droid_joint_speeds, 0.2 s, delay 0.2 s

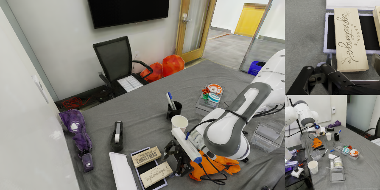R joints 155 -66 -127 -128 15 193 84, 488 375 34, 15 69 -71, 98 -21 1, 71. Camera 307 606 660, 66 -43 -61, -56 -82 -3

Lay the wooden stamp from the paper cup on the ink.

[-0.26, 0.50, 0.35, -0.20, 0.17, -0.28, 0.21, 0.19]
